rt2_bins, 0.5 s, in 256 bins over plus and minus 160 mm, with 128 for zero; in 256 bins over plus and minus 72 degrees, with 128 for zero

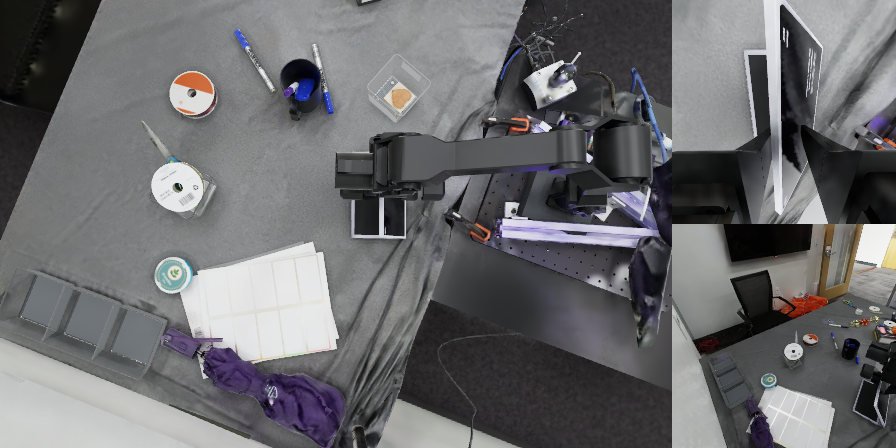R 357 126 93, 0 0 -100, -94 -35 0, 28. Camera 410 268 855, 2 -5 -100, -93 -36 0

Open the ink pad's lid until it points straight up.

0 102 118 136 141 94 125 165
